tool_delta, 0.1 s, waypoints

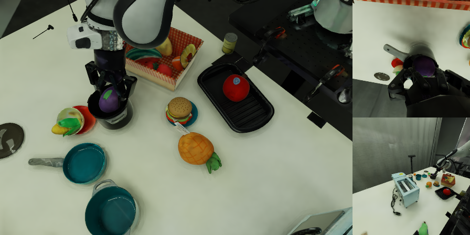R -180 564 343, -15 93 -35, 91 -1 -42, 54. Camera 650, 0 89 45, 100 0 0

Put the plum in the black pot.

R495492516501497500460
